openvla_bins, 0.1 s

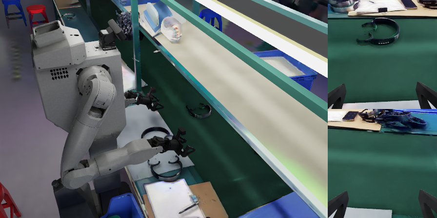R 138 202 1766, 83 8 56, 46 48 -75, 89. L -27 -35 2133, 86 18 48, 33 52 -79, 89. Camera 1304, 0 -83 -56

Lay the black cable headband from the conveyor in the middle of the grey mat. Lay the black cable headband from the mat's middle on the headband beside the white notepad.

120 126 133 123 116 123 230 136 127 130 128 129 135 233
